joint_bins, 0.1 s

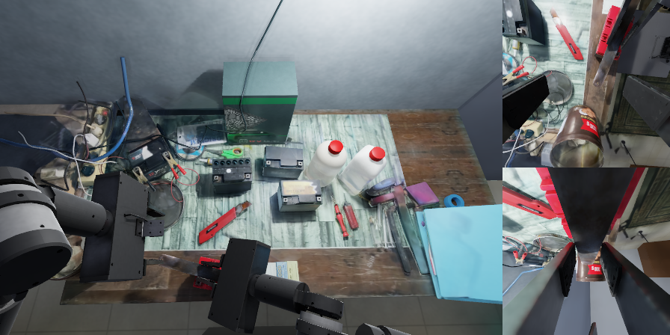R joints 163 -114 15 53 66 -52 -3, 429 171 129, 18 69 -70, -97 25 0, 27. L joints -160 -89 125 -72 -51 120 37, 490 258 237, 2 -18 -98, -100 -8 -1, 86. Camera 403 74 773, 41 -1 -91, -1 -100 1

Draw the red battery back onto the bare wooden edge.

127 128 127 127 128 130 128 0 128 128 128 128 128 128 128 255
